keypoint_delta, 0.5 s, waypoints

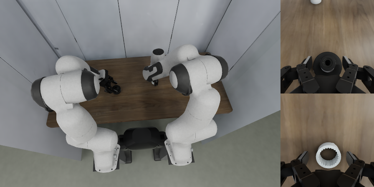R 101 1020 658, 0 100 0, 9 0 -100, 80. L -205 983 579, 65 76 5, 8 0 -100, 66. Camera 1039, -1 88 47, 100 2 0

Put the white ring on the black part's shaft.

R500505499501500504501500495 L501504498498504497497503506
